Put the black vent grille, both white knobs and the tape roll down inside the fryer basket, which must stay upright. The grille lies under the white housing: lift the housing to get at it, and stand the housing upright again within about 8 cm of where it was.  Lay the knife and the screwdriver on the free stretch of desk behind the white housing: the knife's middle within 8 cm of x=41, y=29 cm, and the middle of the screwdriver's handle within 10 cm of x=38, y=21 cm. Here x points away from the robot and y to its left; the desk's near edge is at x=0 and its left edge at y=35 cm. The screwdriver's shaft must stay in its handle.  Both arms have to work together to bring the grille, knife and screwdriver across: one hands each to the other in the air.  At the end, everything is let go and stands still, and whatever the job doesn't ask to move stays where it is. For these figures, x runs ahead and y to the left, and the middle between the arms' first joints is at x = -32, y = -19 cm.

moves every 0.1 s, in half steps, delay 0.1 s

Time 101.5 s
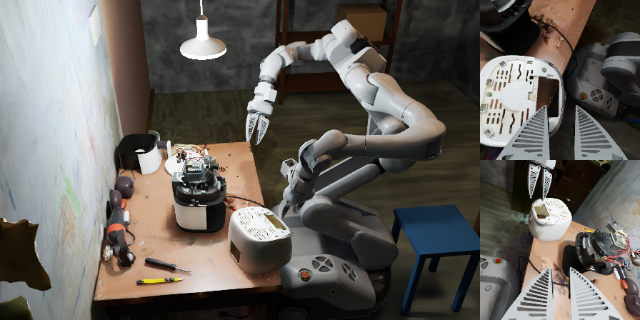C534 R511755660477567429410458489030e568723788 L542775574485594531587497550048e636671551

L498502496
hold
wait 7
L498510502
L495518506
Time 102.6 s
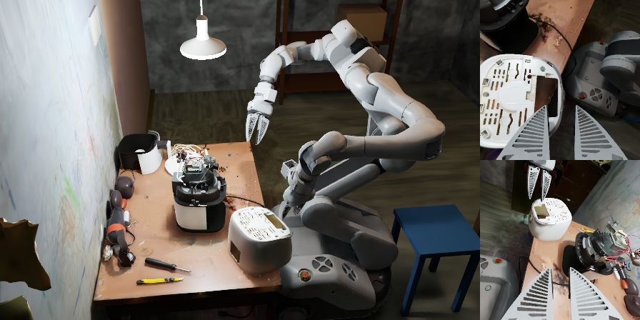C534 R511755660477567429410458489030e568723788 L542776574485594531587497550048e635671550

L494538513
L492554519e467492492
L491562523500502498500e459494491
L497568528
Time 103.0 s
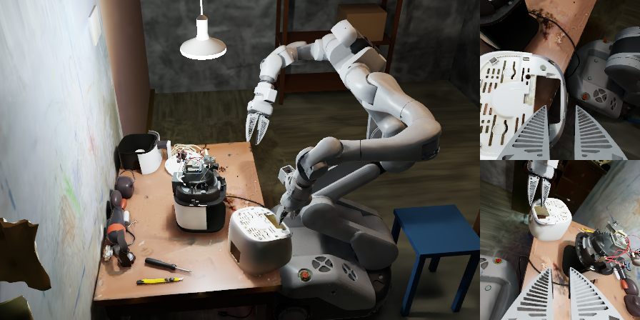C534 R511755660477567429410458489030e568723788 L540785575485594530587498550048e631671549

L493564527
L489560525
L494544519
L494528515
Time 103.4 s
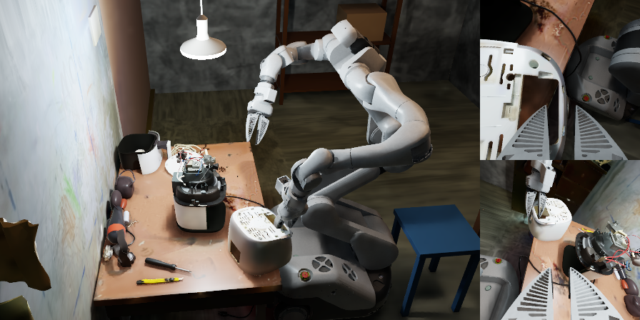C534 R511755660477567429410458489030e568723788 L538798579486594530587497549048e623673548

L497512510502502500460
L501502508502502500460
L502498504500500500469
L502500502500500500484
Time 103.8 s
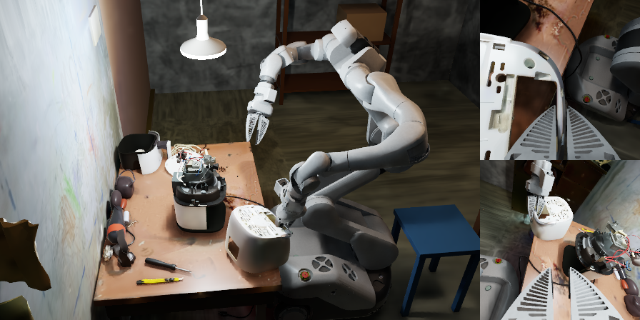C534 R511755660477567429410458489030e568723788 L538800581486594531588497548016e621673547

L502500500500500500484
L500498500500498500485
hold
hold
hold
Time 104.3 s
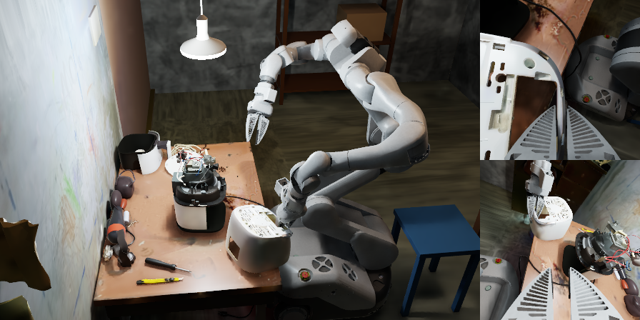C534 R511755660477567429410458489030e568723788 L538800581486594531588497548016e621673548

hold
L500492500
L500486500500500502490
L500470502498498504490
L500458500495498507490
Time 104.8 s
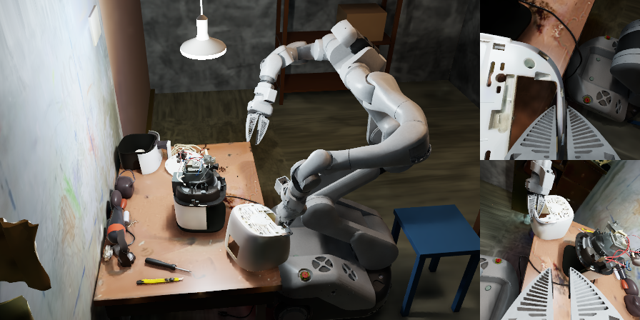C534 R511755660477567429410458489030e568723788 L537798581485594530587498549016e623673548

L487464494495498506490
L473472493
L445484490
L425494489502500498490e426510494
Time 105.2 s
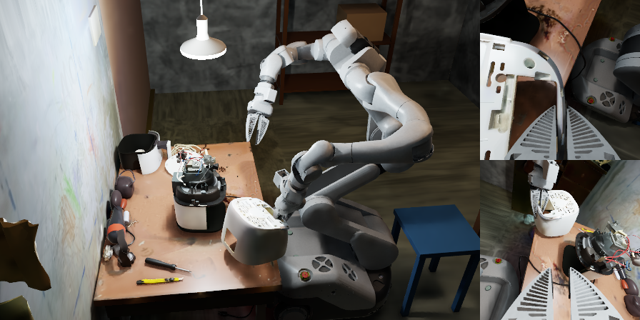C534 R511755660477567429410458489030e568723788 L533791580481594528587502550016e624672548

L423500489502502496490e418508497
L417492488
L440492495
L468496500500502498490
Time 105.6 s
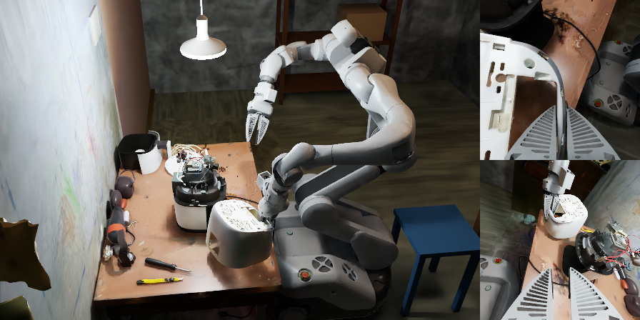C534 R511755660477567429410458489030e568723788 L520791577483594529586500550016e611673547

L484500502
L470482497
L472484497
L484492496
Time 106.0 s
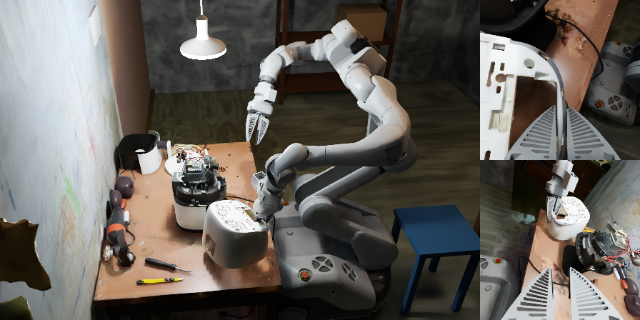C534 R511755660477567429410458489030e568723788 L517792578485594530587498550016e607675548

L481490494
L483494494
L481492494
L479490492500500502490
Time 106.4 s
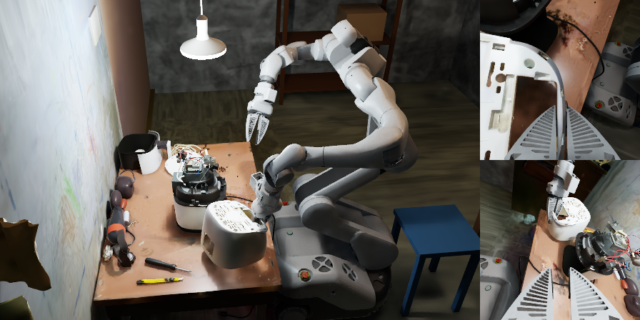C534 R511755660477567429410458489030e568723788 L516792578485594530587498550016e605676548

L481492492
L477490491
L477490493
L479492494
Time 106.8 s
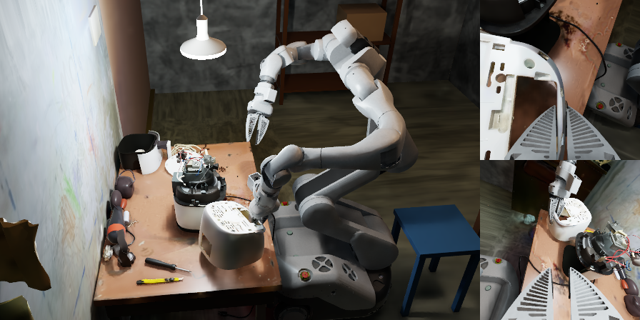C534 R511755660477567429410458489030e568723788 L514792577485594531587497550016e604678547

L479490492500502500490
L479490490
L465480490
L471486493
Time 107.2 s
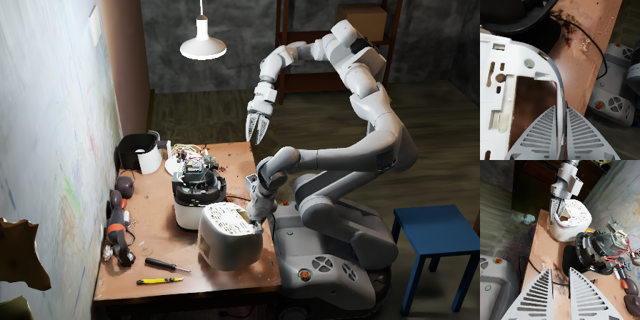C534 R511755660477567429410458489030e568723788 L512793577487594531587495549016e601679547

L479492494
L483494492
L485498492500502500490e494530497
L487502494e494540495
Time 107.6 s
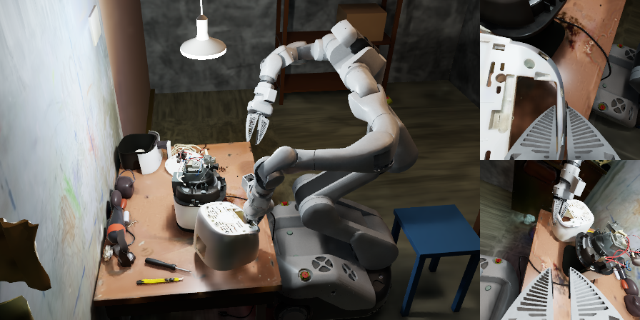C534 R511755660477567429410458489030e568723788 L510793576487594531587496549016e599680547

L476494501
L480496496500500500490
L487506494
L473502493502500500490e480530500
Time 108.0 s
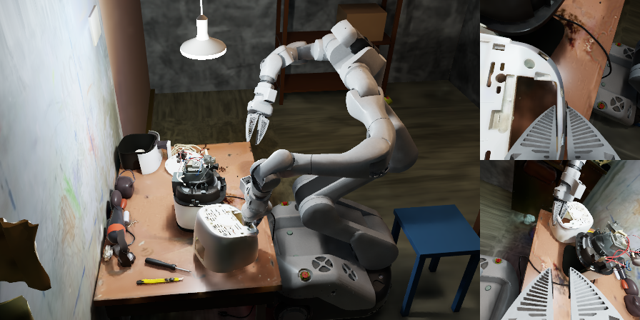C534 R511755660477567429410458489030e568723788 L508795576489594532587494548016e597686547

L481514494504502496490e476536501
L488526501505504494490
L486514500
L486504500502502500490
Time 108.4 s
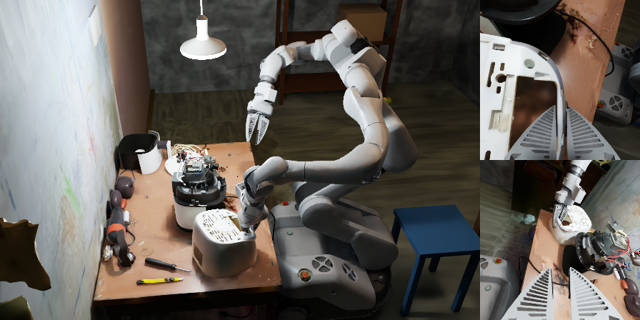C534 R511755660477567429410458489030e568723788 L506799575493594534588490547016e593692547

L496504498500500500533
L498500498500500500533e496492500
L500500498500500500527
L500498498500500500505
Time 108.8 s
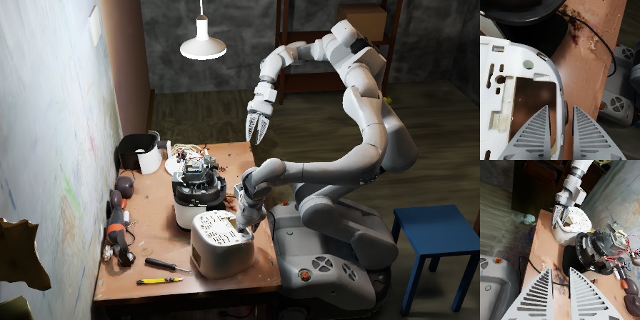C534 R511755660477567429410458489030e568723788 L506800576493594534588490547044e592693547

hold
hold
hold
hold
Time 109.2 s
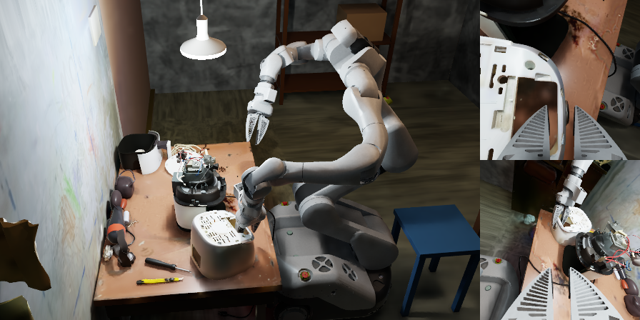C534 R511755660477567429410458489030e568723788 L505799575492594534588490547046e592692547

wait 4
L500492496
L503484494498500502500
L505474493497498506500
L509472491495498506500
L518482486496498502500
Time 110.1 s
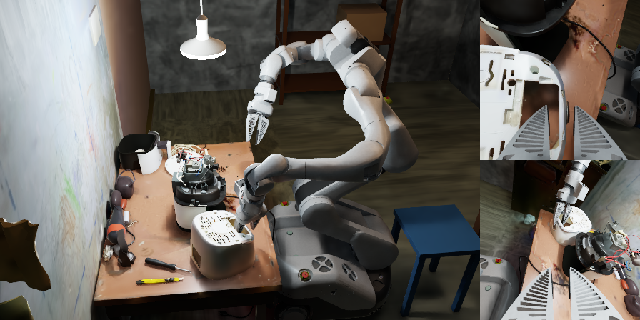C534 R511755660477567429410458489030e568723788 L504795575489594534588493548046e594688547

L516484488496498502500
L513484491
L517486494496500500500e520502500
L511484495e526516499
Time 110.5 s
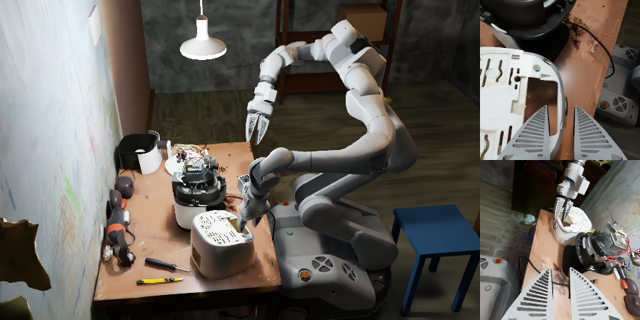C534 R511755660477567429410458489030e568723788 L505789572486594531587497549046e598681547

L520496500500498498500
L515482496498498502500
L517476492496498502500
L525470495498498498500
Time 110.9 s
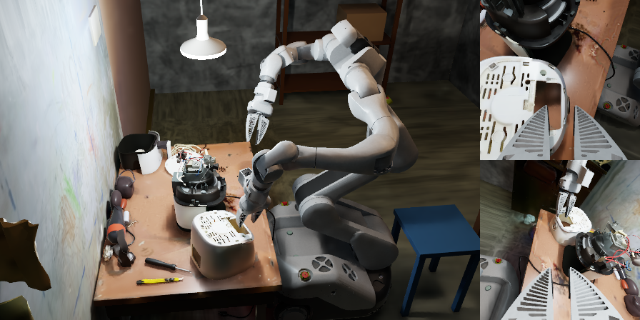C534 R511755660477567429410458489030e568723788 L505783571482594530587501549046e602682547

L519452496498498500500
L512458497
L512476499
L506490497
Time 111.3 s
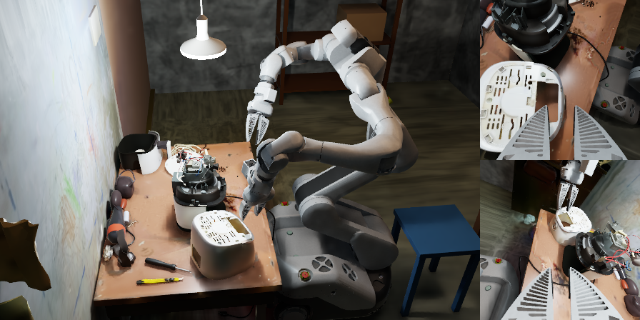C534 R511755660477567429410458489030e568723788 L508774571482594529587501550046e606682547

L502498496
hold
hold
hold
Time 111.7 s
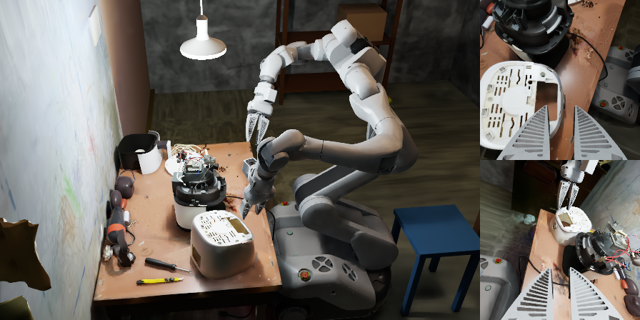C534 R511755660477567429410458489030e568723788 L508773571482594528587501550046e606682547

hold
hold
hold
hold
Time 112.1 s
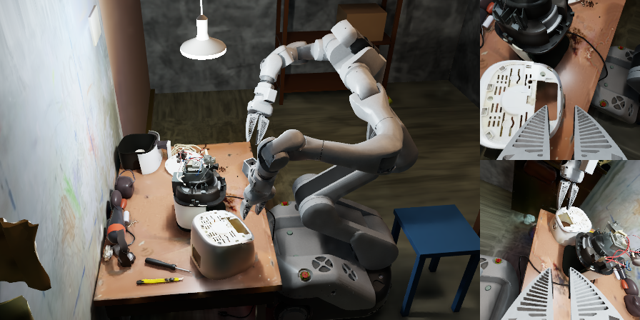C534 R511755660477567429410458489030e568723788 L508773570482594528586501550046e607682547

hold
hold
hold
hold
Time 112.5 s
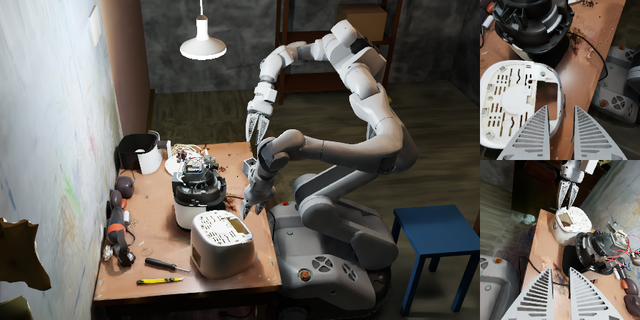C534 R511755660477567429410458489030e568723788 L508773570482594528586501550046e607682547

hold
hold
hold
hold
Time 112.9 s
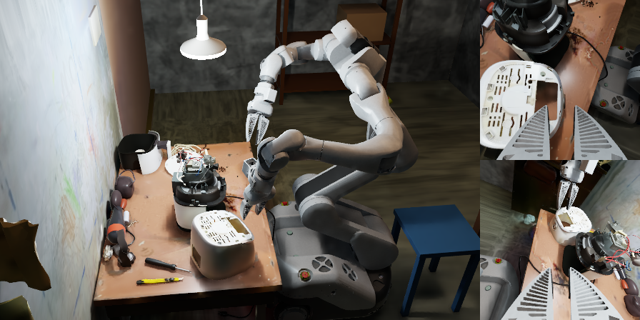C534 R511755660477567429410458489030e568723788 L508773570482594528586501550046e607682547

done
